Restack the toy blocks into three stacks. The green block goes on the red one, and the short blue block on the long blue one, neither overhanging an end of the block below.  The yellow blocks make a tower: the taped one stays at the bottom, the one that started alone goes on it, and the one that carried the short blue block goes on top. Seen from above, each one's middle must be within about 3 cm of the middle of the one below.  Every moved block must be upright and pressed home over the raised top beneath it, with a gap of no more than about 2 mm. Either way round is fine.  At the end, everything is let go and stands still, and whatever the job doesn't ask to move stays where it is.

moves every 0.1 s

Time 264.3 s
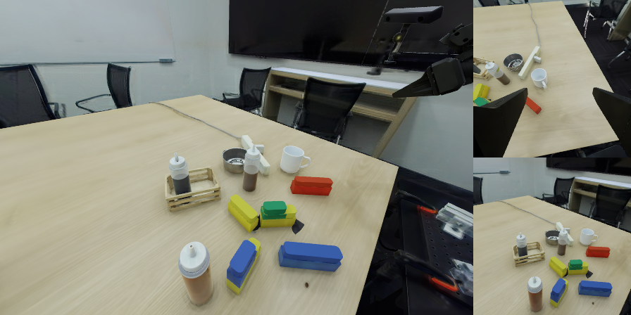C534 R600519361452563561580501560087

R496502500500499499500
R484506501499495498500
R468512501497489495500
R453519499496483493500
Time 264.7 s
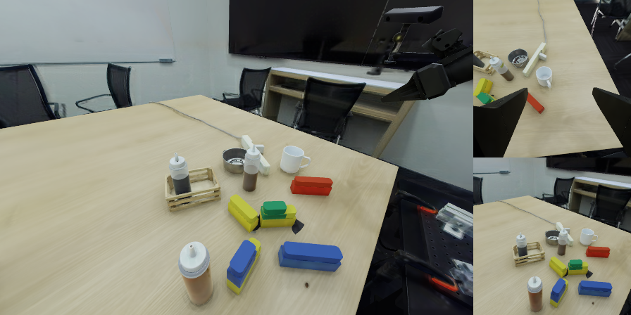C534 R592523361450567555573499568087

R440527494496479491500
R431536487495476490500
R425543480495473490500
R423549471495472489500
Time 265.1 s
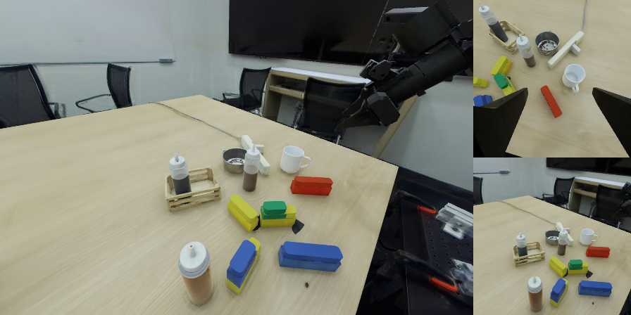C534 R564539354445578531545497589087

R425554463496472489500
R431557456496472490500
R440557452496473491500
R451554452497476492500
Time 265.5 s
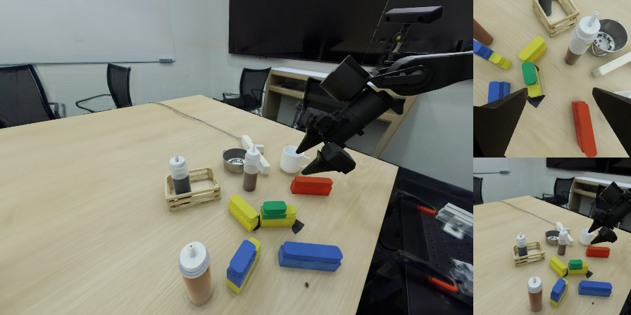C534 R539562336449586505508499600087

R462546457498481493500
R474536466498486495500
R485521479499491497500
R495508492499496499500
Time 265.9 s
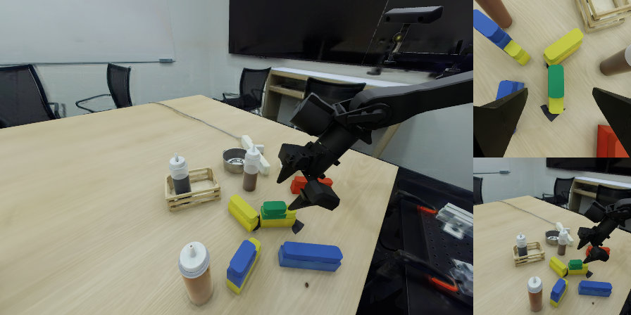C534 R531575324455589494490501599087

R499501499
hold
hold
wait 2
R494513499
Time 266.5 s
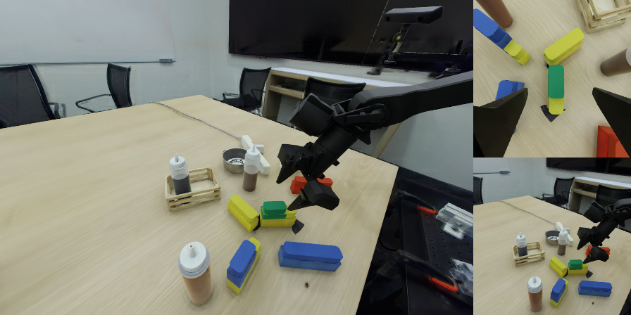C534 R530575324455589494490501599087

R485539496501500501500
R485548495
R493529497
R499507499
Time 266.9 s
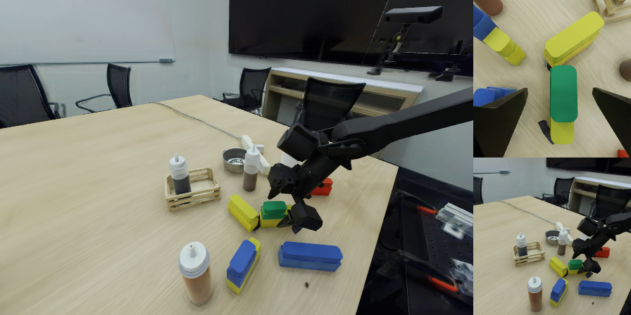C534 R527589322455589495489500599087

hold
hold
hold
R499503500501500500460
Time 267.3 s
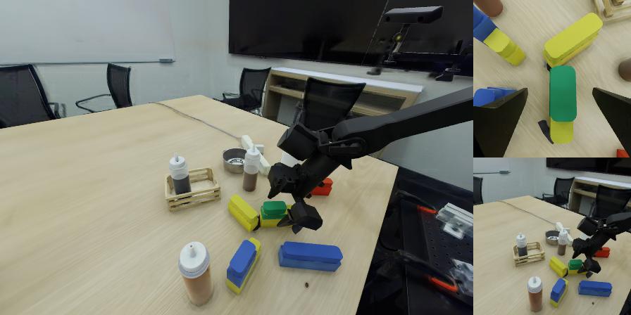C534 R526589322454589495489500599079

R498505500501501500460
R498506500500501500466
R498506500499500500488
R499503500500500500470
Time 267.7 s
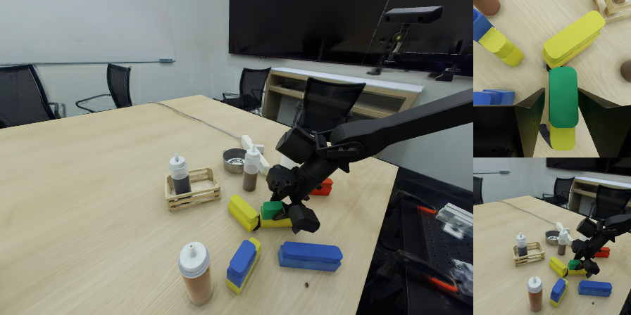C534 R526591322454589495490500599034

R500501501500500500461
R500501500500500500473
R500500500500500500475
R501501500500500500475
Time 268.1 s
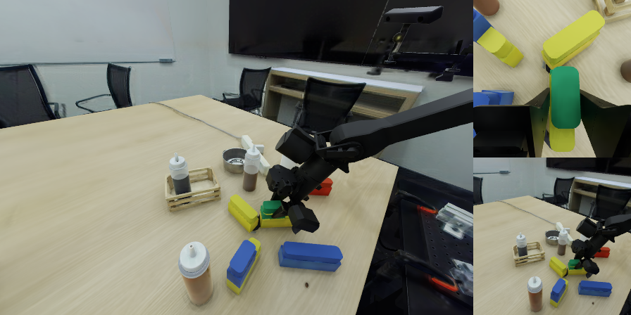C534 R526591322454589495490500599027

R500500500500500500475
R500497500
R500493499
R500489500
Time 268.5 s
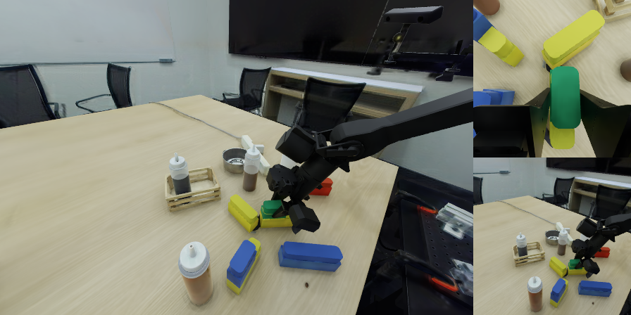C534 R526590322455589495490500599027

R499485500
R501485501
R502485502
R505488504
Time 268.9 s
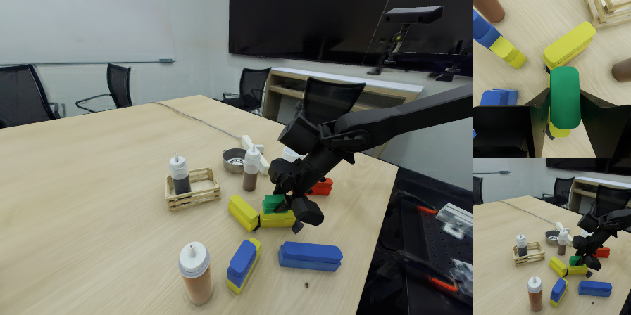C534 R526585322455589496490500600027

R507489506
R504493503
R501497501
hold
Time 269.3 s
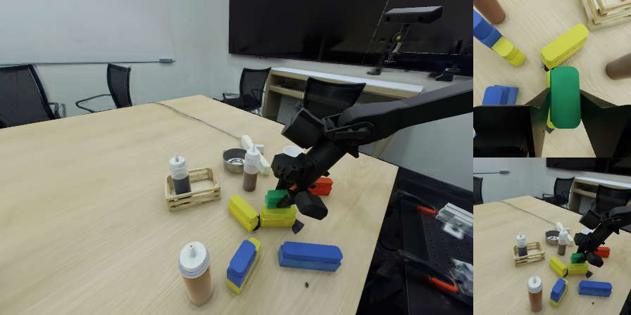C534 R528582324454589496490500600027

hold
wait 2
R508500509
R527500532500503500490
R552501555501505499490
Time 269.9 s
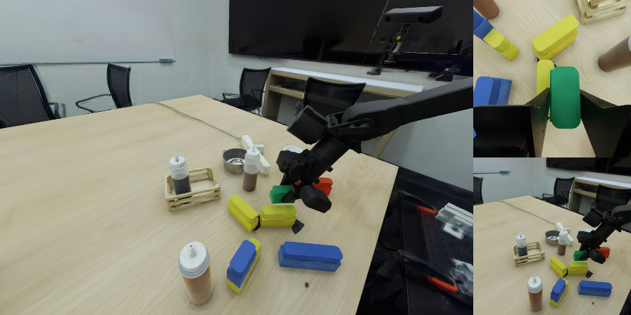C534 R535582332454589496492500600027

R571502566501507499490
R578503559501507500490
R571504544501506500490
R548503525501504500490
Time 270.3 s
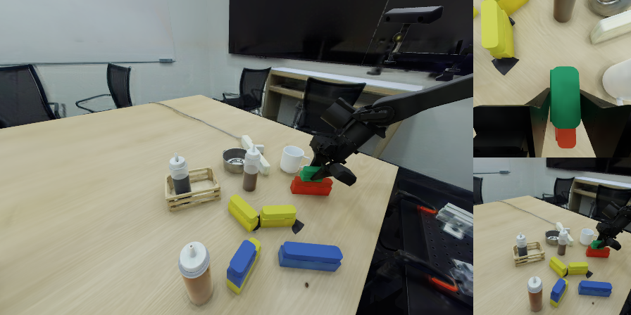C534 R562583353454589502501499600027

R520501509
R504500501
hold
hold
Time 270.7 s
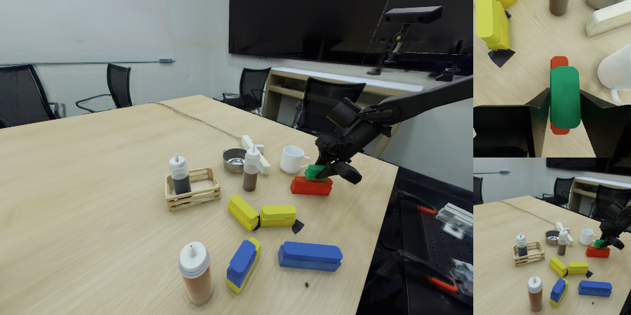C534 R565582354454589502502498600027

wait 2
R499504500
R500508500
R500506500
R500506500
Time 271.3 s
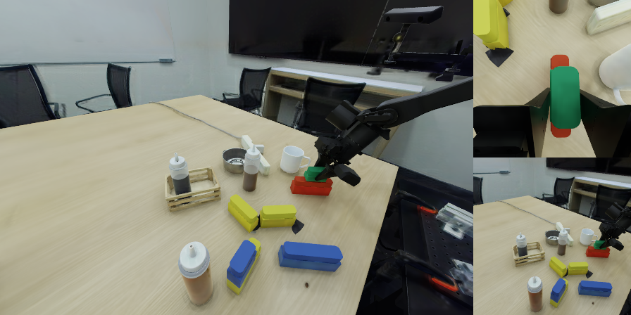C534 R565584354454589502502498600027

R500507500
R500507500
R500506500
R500506500
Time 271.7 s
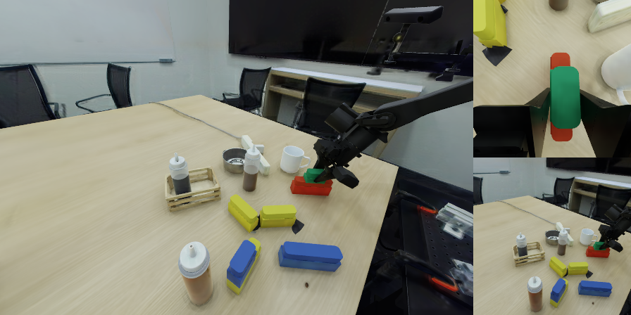C534 R565586354454589502502498600027

R500506500
R500506500
R500505500
R501505500
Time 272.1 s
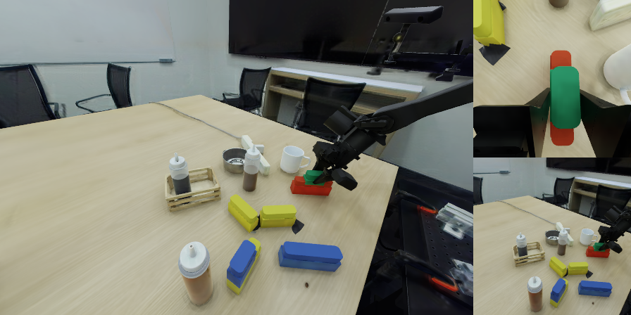C534 R565588354454589502502498600027

R501505500
R501505500
R500506500
R500506500
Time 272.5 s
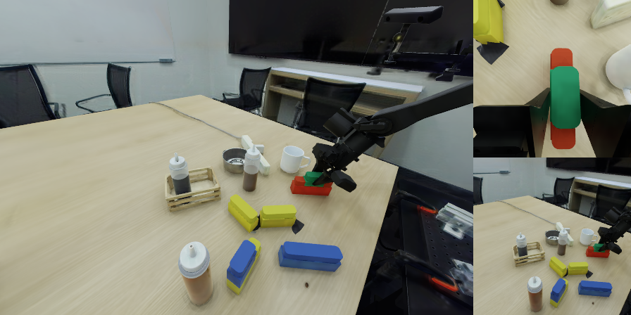C534 R565590354454589502502498600027

R500506500
R500505500
R500502500
R501501499
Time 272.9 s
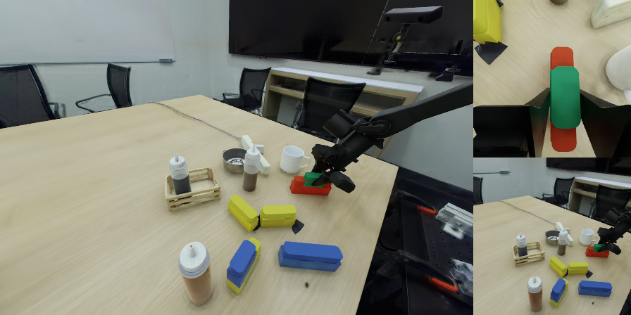C534 R565591355453588503502498600027

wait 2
R501502499
R501502499
hold
R500500499500500500530
R500500499500500500530
R501500500500500500528
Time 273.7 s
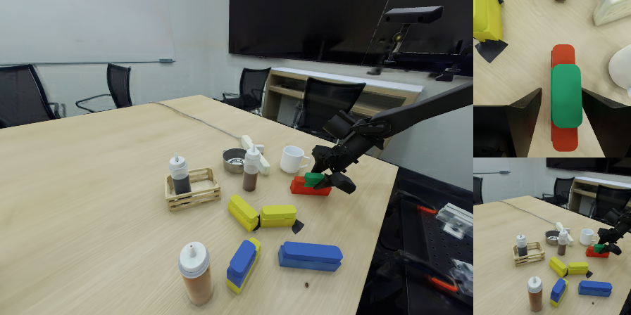C534 R565591354454589502502499600053

R499497501500500500507
R499497501
R499497501
R499496500
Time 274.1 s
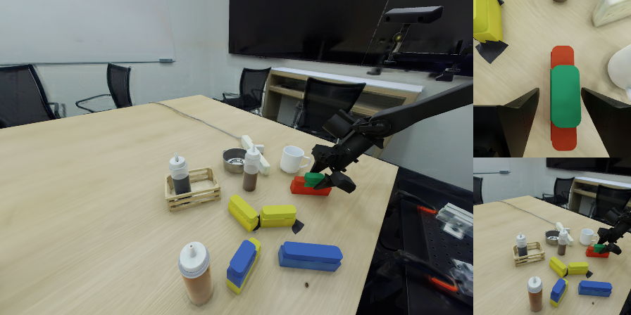C534 R565591354454589502502499600056

R501495500
R500491500500500500531
R500488501500500500531
R500487501500500500518
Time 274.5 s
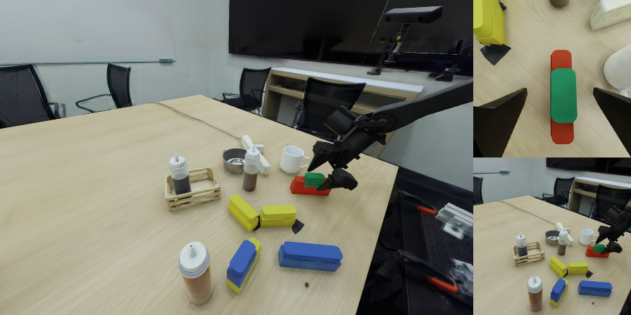C534 R565588354454589502502499600089

R501488500
R500487499
R500487500
R500487501
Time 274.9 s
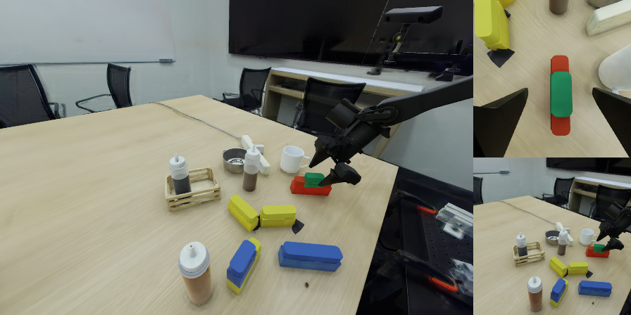C534 R565583354454589502502499600086

R501487500
R500492500
R500497500
hold
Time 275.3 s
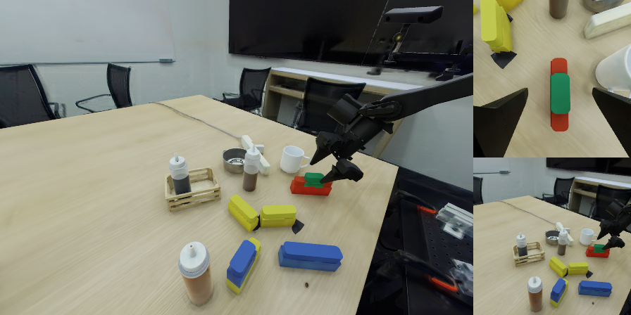C534 R565580354454589502502499600086

hold
R498499500
R491498500500502499500
R483497499500505498500
R474496497499508498500
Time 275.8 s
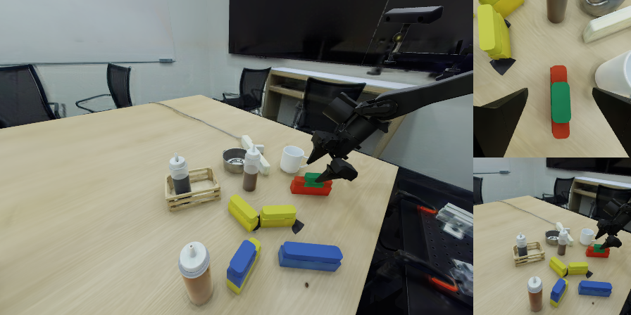C534 R560579354456590504506498600086

R467495496499511498500
R461494493500513498500
R457493489500514499500
R454492484500516500500
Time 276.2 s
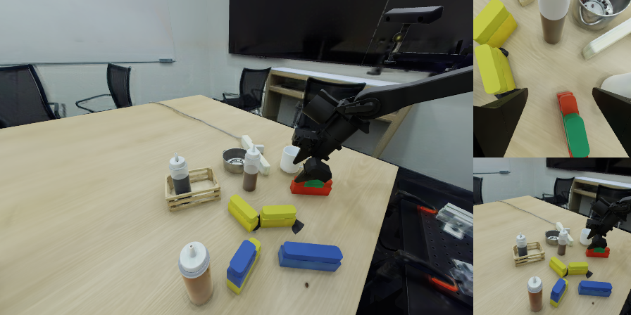C534 R544578350460591512523498597086

R451491479501516501500
R451492475501517502500
R454492472501517503500
R457491468501516504500
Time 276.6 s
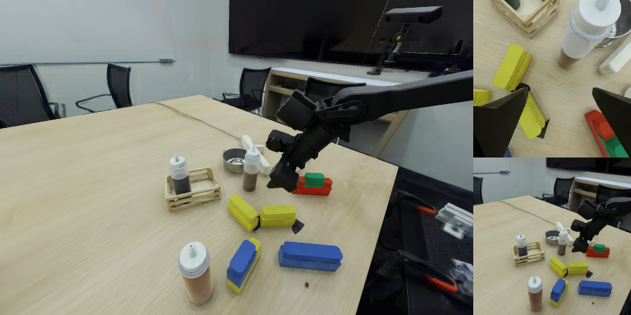C534 R525575340461589523545497589086

R461491466501515506500
R467493466501513506500
R472494469501512506500
R478495474501510506500
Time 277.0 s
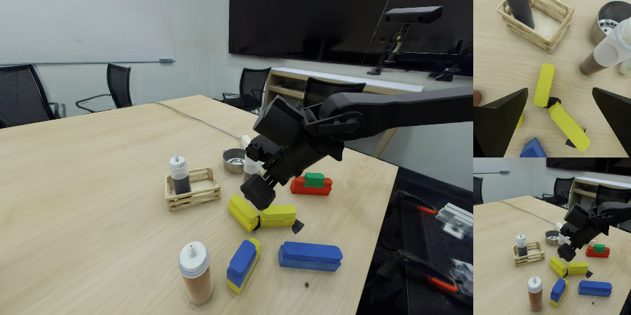C534 R512573326459586532560499580086

R485496481500507505500
R492498489500504503500
R497498496
hold
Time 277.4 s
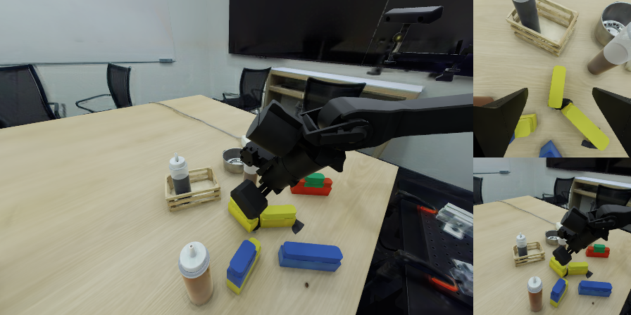C534 R509572322458584534564500577086

hold
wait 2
R496515504
R486545510
R481571516
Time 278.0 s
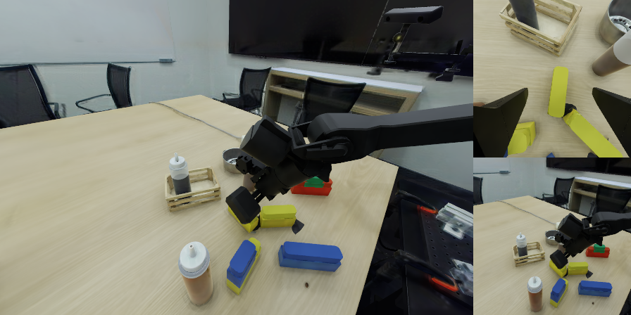C534 R506578324457584535564501577086

R487565513
R495531507
R498505501
R498498499
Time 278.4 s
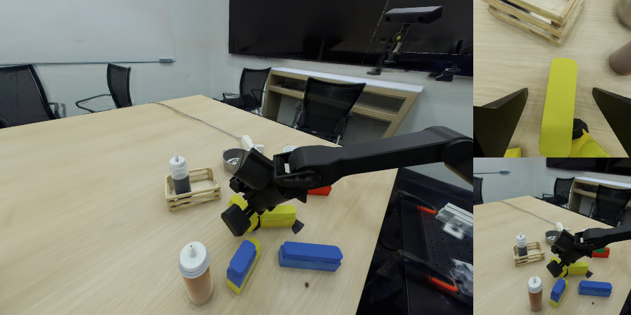C534 R504595327458584535564500576086

hold
hold
hold
hold
R499503500
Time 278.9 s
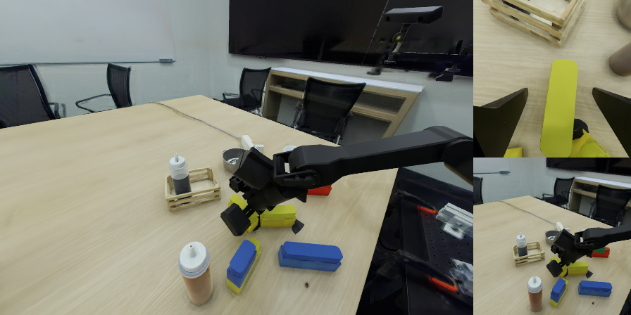C534 R504595327458584534564501577086

R499506500
R498507500
R499505500
R499502500500500500460
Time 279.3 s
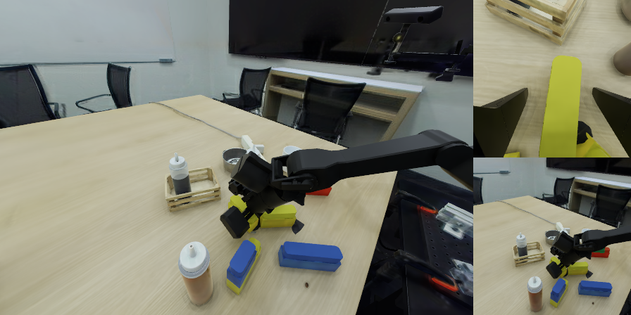C534 R503598327458584534564500577086

R499501500500500500460
R499500500500500500460
R500499500500500500460
R500500500500500500470
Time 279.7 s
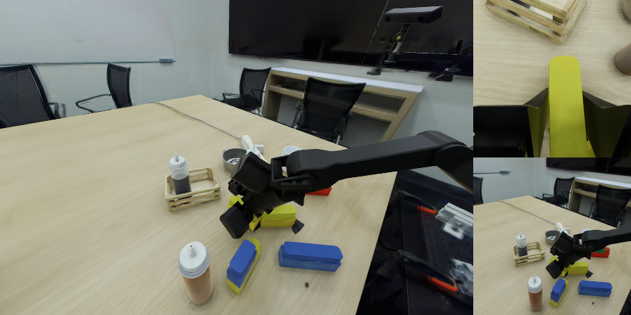C534 R503598327459584534564500577028

R500500500500500500473
R500499500500500500474
R500499500500500500474
R500499500500500500474
R500496500
R500493500
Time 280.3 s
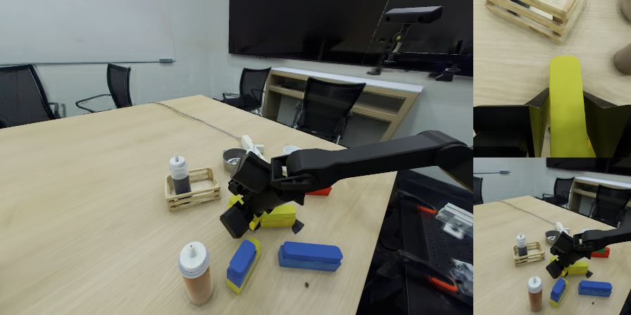C534 R503597327459584534564500577027

R500489500500500501490
R500486500500500503490
R500487500501500505490
R500487499502500506490
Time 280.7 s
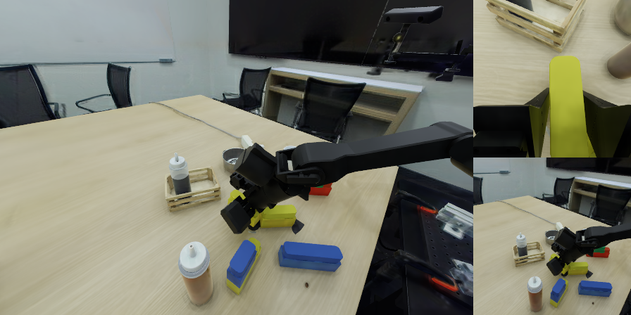C534 R503592327455582535564503577027

R501488500501500507490
R501486500501500507490
R500486500501500508490
R500486500502500508490
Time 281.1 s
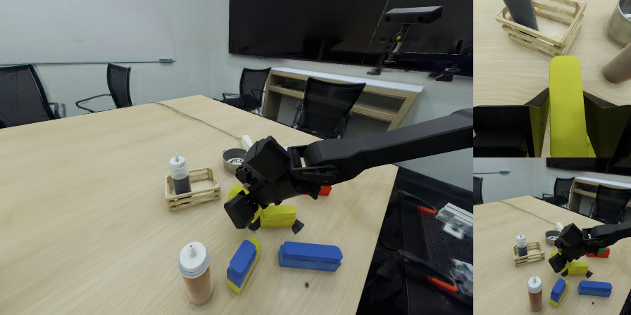C534 R503587327446576536563508577027

R500486500502500508490
R500486500501500507490
R500486500501500507490
R500486500501500507490
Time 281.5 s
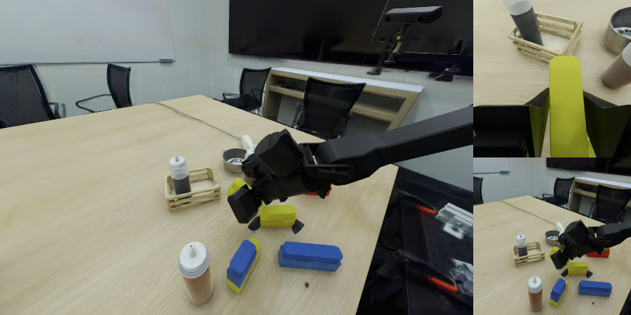C534 R502582327440570538563513577027

R500486499501500508490
R501487500501500508490
R501487500502500507490
R501487500502500507490
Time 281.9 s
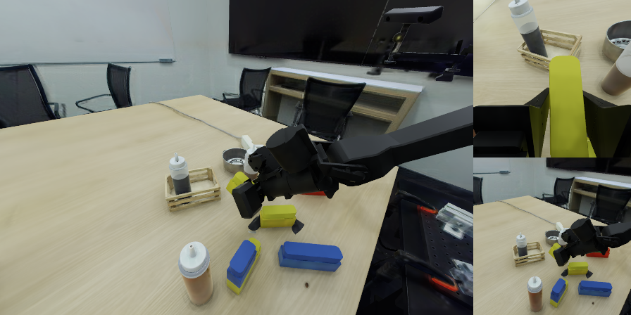C534 R502576327432562539561518577027

R500486499501500507490
R500486500501500507490
R501487500501500507490
R501486500502500508490
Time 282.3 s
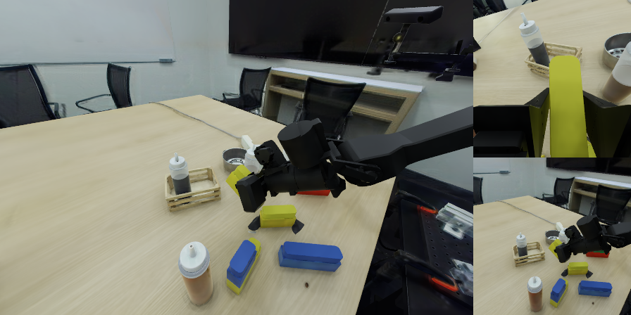C534 R502570327426554540559523578027

R500492500501500505490
hold
hold
hold
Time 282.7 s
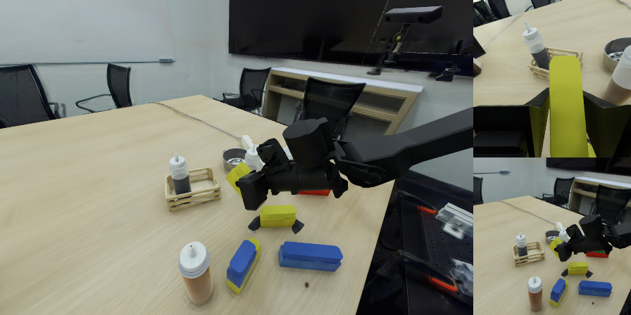C534 R502569327424551540558524578027

hold
R501501500500499498490
R505505500502495494490
R509510499504490489490
R514514499506485485490
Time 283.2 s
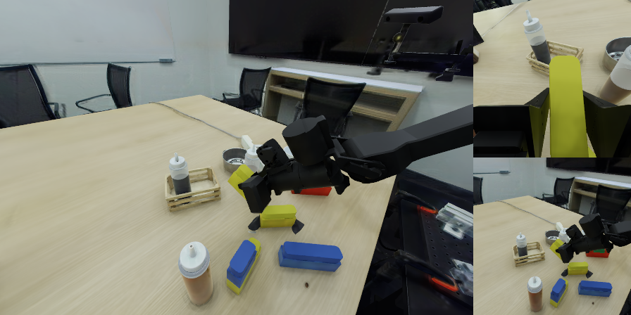C534 R504571327426557535553516584027

R519517498506481482490
R523518496506478480490
R526517494505476480490
R528516493503475482490
